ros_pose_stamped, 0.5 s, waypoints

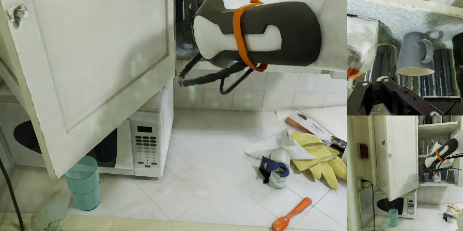R 520 -216 492, 69 -36 -63, 46 89 0, 83. Camera -36 308 802, 64 -46 -61, -58 -81 0
pose: {position: {x: 0.5201, y: -0.2156, z: 0.4924}, orientation: {x: 0.212, y: 0.879, z: -0.103, w: 0.415}}
gripper: {position: 0.0832}

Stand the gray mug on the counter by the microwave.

pose: {position: {x: 0.5870, y: -0.2498, z: 0.4528}, orientation: {x: 0.232, y: 0.873, z: -0.108, w: 0.415}}
gripper: {position: 0.0830}
